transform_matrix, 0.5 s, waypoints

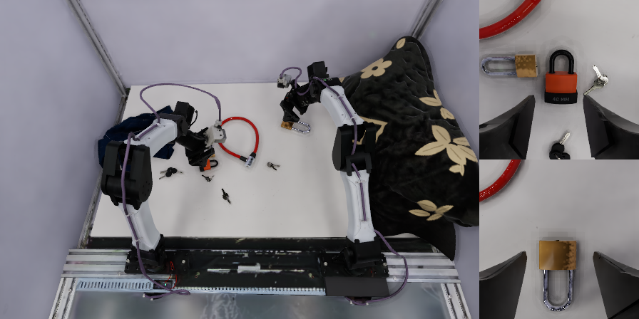R 565 -137 80, 30 64 -70, 92 -40 3, 78. L 365 184 63, 10 -49 -87, -97 -23 2, 55. Camera -163 2 965, 50 5 -87, 2 -100 -4
right matrix: 0.260 0.917 0.304 0.565 0.653 -0.399 0.644 -0.137 0.711 0.031 -0.702 0.080; gripper: 0.078
left matrix: 0.204 -0.974 0.098 0.365 -0.844 -0.226 -0.487 0.184 0.496 0.017 -0.868 0.063; gripper: 0.055

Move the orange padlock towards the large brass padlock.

right matrix: 0.285 0.917 0.279 0.565 0.652 -0.399 0.644 -0.143 0.702 -0.002 -0.712 0.026
left matrix: 0.174 -0.979 0.110 0.368 -0.848 -0.205 -0.488 0.179 0.500 -0.009 -0.866 0.027
